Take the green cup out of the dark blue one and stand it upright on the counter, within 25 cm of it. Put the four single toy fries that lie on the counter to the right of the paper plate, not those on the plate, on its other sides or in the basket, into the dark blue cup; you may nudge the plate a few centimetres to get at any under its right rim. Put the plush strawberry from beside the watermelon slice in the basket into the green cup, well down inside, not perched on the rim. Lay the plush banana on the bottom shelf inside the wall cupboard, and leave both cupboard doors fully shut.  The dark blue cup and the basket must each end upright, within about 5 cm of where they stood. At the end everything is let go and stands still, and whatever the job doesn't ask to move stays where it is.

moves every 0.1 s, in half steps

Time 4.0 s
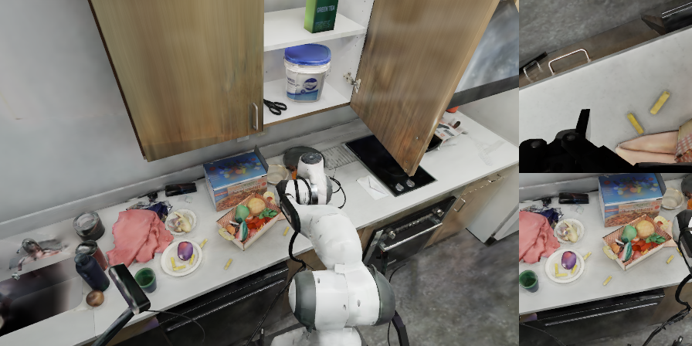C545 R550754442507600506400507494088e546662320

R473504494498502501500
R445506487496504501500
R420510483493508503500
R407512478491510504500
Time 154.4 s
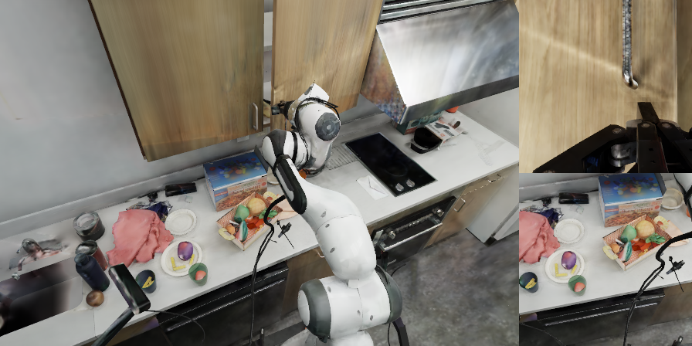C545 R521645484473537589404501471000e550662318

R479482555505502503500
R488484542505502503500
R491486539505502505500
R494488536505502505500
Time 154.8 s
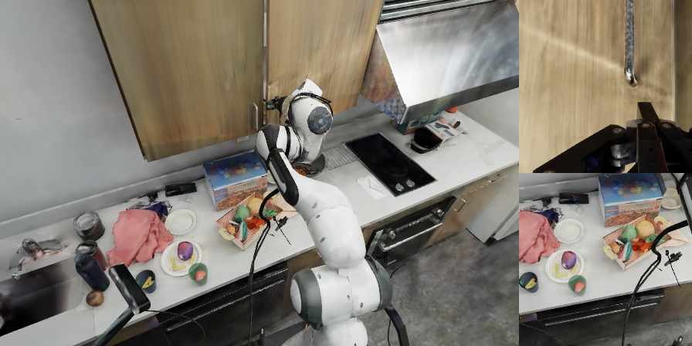C545 R516644491473536589404501471000e546662325

R497488532505502505500
R499488531505502503500
R499488529505502503500
R500488527505502505500
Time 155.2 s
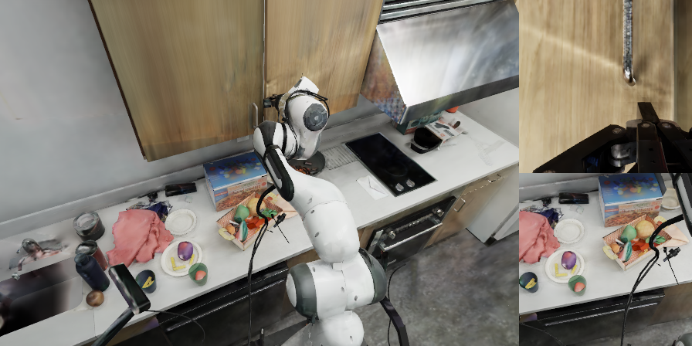C545 R514644494473536589404501471000e545662328

R502488525505502505500
R502490525505502505500
R506490520505502503500
R507490514505502503500
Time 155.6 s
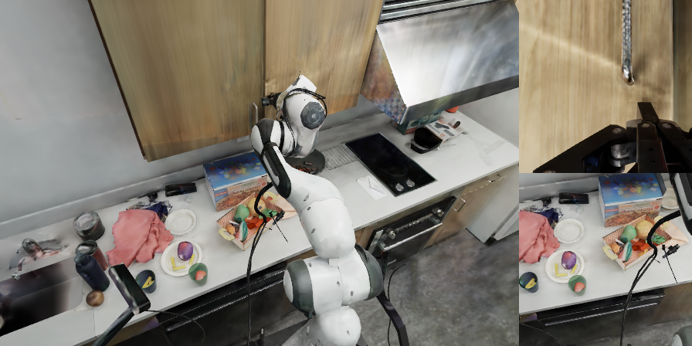C545 R513644496473536589404501471000e543663330

R510490511505502503500
R513490507505502505500
R513490507505502505500
R513490505505502505500
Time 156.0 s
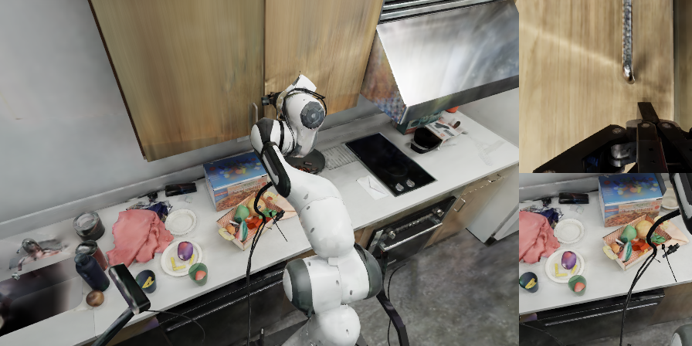C545 R513644497473535590404500471000e543663331

R511492505
R507496504
R503498503
hold
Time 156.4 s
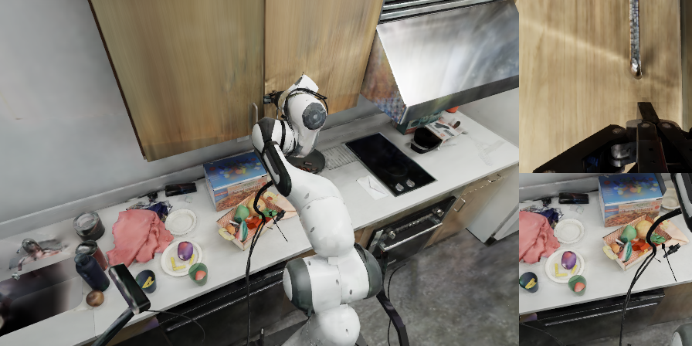C545 R514643498473533590404498472000e543663331

hold
hold
hold
R497500503
